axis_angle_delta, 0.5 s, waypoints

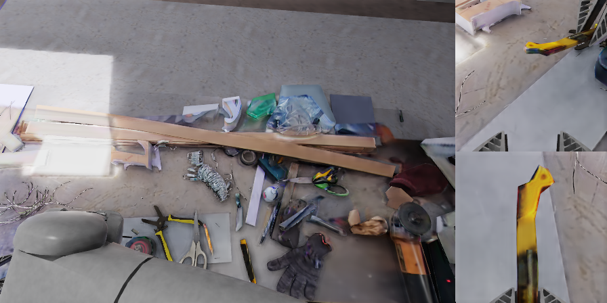R 447 234 119, 3 36 -93, 100 -9 0, 15. L 380 410 154, 48 -47 -74, -70 -72 0, 38. Camera 436 -53 706, 38 -4 -92, -1 -100 4

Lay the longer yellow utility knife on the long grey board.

right position: -0.1 3.5 -5.6; rotation: 0.08 0.09 0.99 4.8; gripper: 0.0
left position: 0.0 0.0 0.0; rotation: 0.46 0.82 -0.35 0.1; gripper: 3.8
